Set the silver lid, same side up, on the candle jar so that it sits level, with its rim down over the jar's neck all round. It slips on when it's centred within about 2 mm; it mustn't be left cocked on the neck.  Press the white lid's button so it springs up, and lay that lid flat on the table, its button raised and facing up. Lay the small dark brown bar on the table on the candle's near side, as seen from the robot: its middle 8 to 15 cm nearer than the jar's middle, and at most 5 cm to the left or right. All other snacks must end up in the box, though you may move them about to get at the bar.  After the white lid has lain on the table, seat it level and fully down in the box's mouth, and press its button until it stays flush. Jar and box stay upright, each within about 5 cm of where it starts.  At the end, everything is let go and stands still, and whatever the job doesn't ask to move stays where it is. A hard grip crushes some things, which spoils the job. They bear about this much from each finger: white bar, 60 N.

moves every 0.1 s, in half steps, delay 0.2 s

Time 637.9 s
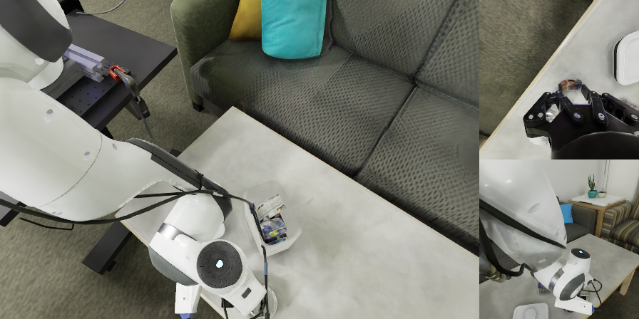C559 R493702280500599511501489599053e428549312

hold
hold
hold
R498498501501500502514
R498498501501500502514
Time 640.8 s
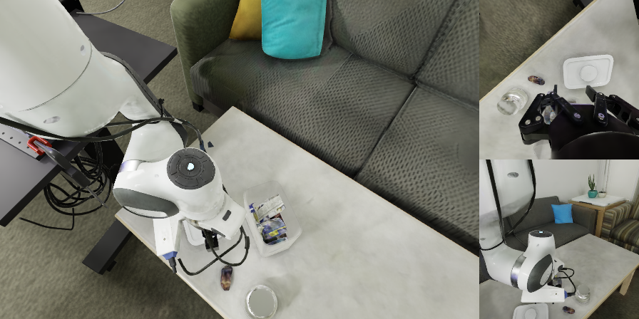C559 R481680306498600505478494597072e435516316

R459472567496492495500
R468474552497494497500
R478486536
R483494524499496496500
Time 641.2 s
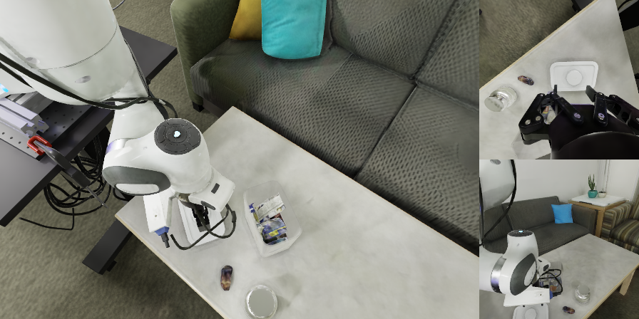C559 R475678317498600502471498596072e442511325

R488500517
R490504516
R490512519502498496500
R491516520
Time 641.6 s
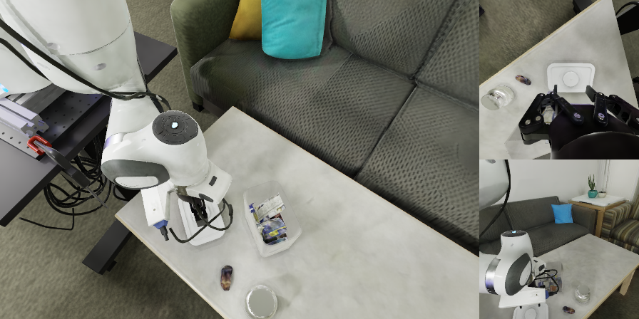C559 R473678318497600500469499595072e445511329

R492520519502498493500
R497516515502498493500
R499512514502498493500
R502508512
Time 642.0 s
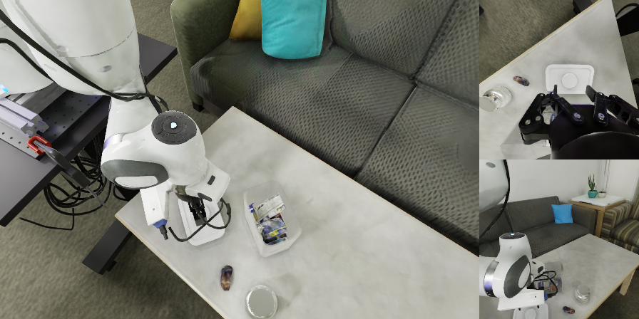C559 R472680319497600500467499595072e446512330

R503504510
R503504510
R503504510
R500504510
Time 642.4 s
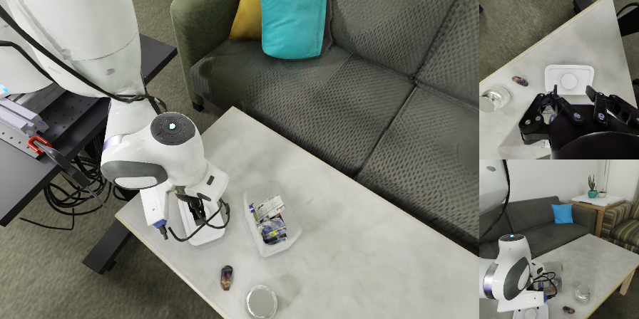C559 R472680320497600500467499594072e447513331

R499504506
hold
hold
hold
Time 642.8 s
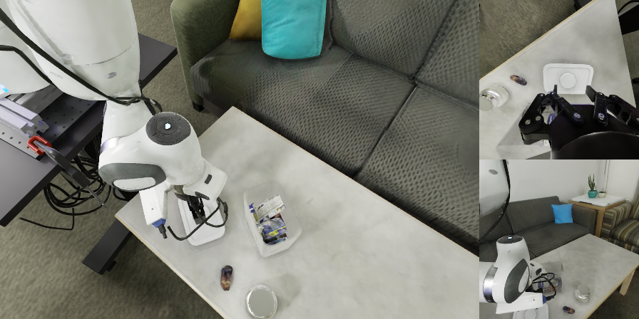C559 R472681321500600501467499594072e447514330

hold
hold
hold
hold
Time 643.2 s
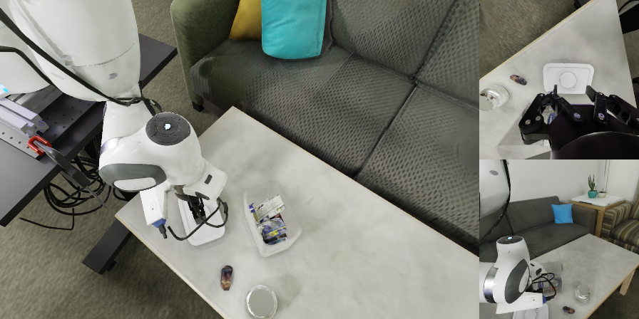C559 R472681321500600501467499594072e447515330

R500522500
R500538500
R500542500
R500548500
R503546497
R505542496
R505538496
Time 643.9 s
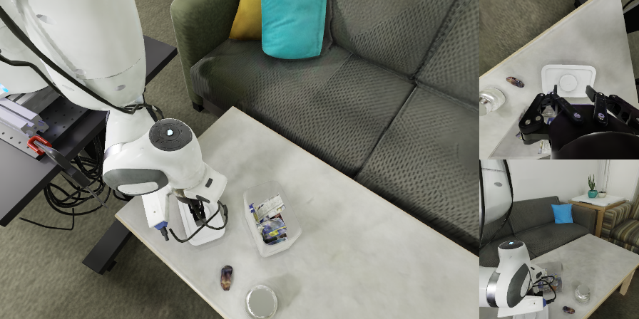C559 R471686321499600501466499594072e448519330

R506526498
R506522498
R506520498
R506518498
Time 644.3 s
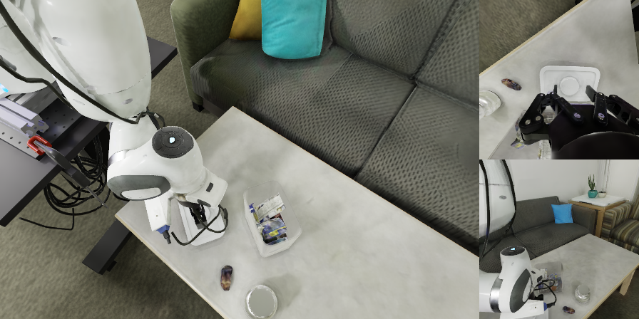C559 R471690321499600501466499594072e449523330

R503518497
R502520499
R503518500
R503514500
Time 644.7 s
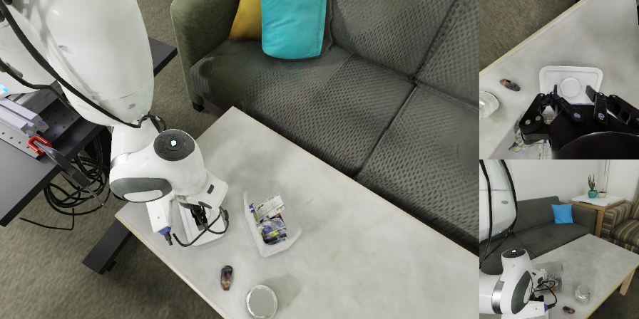C559 R472693321500600501466499594072e449526330

R504510499
R503506497
R503504497
hold
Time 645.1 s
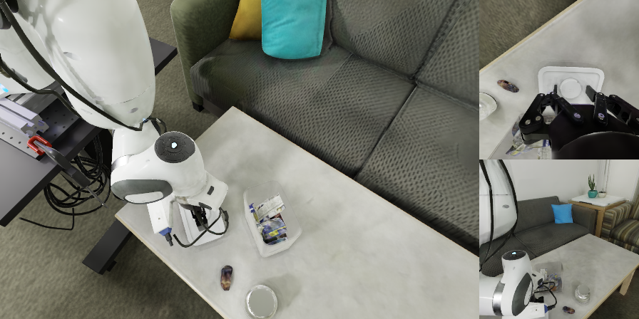C559 R472695321500600501465499594072e449527330

hold
hold
hold
hold
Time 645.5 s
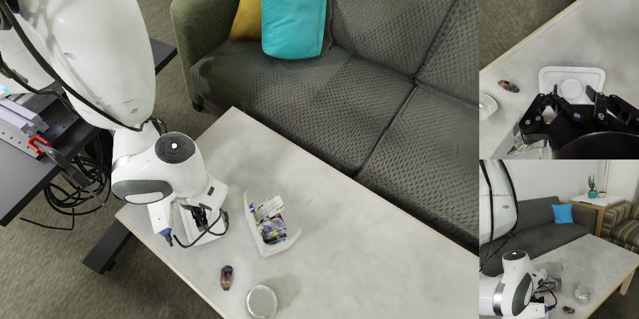C559 R472695321500600501466499594072e449528330

hold
hold
hold
hold
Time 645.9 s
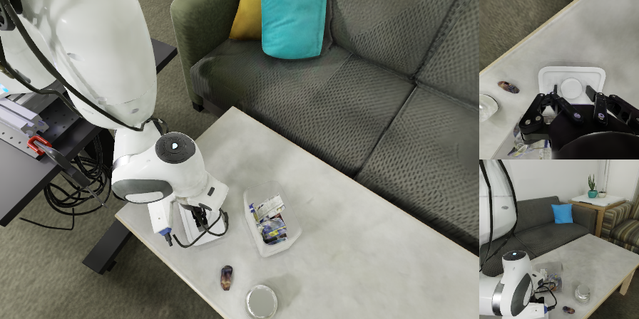C559 R472695321500600501468499595072e449528330

hold
hold
R500498500500500500460
R500498500500500500460
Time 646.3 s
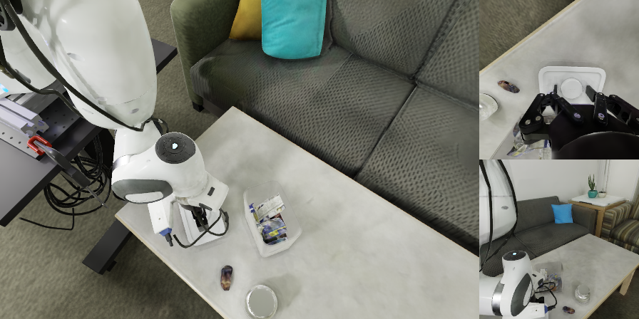C559 R472695321500600501467499594072e449528330

R500498500500500500460
R500498500498500501460
R500498500498500501460
R500498500498500501460
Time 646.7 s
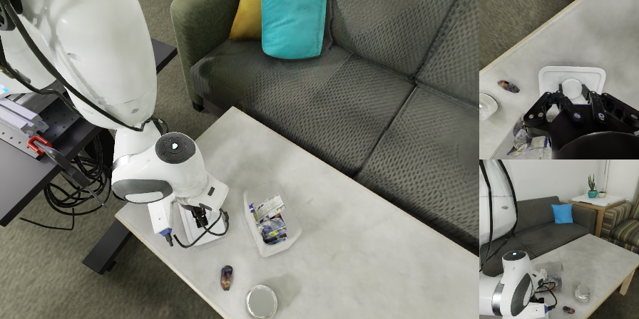C559 R472695321500600501467499594051e449528330

R500498500500500500460
hold
hold
hold
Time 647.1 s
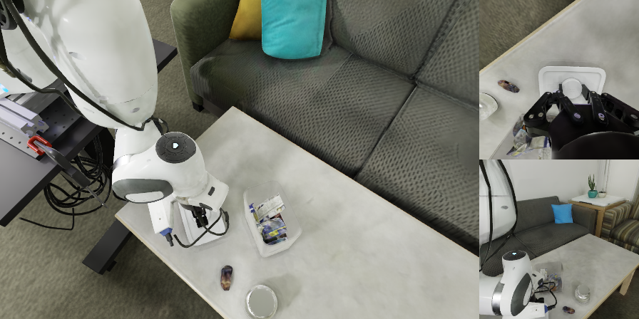C559 R472695321500600500466500594051e449527331

hold
R498472501
R498446501
R500402500
R500362500
R503332500
R501316504
R491356508502498506490
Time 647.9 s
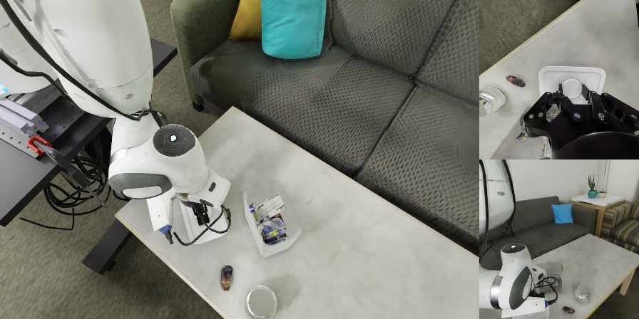C559 R475686320502600500467501594051e448520331

R493356508503496507490
R502354506503496507490
R525348503502496506490
R545342492499496506490
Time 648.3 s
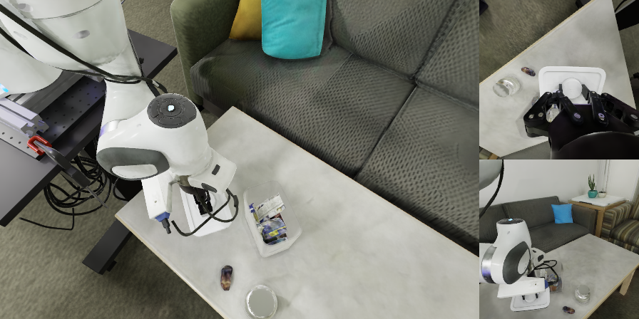C559 R478667319502600500468500595051e442501330

R555366486498496504490
R560394488499496506490
R561420489499496506490
R544450490499498506490
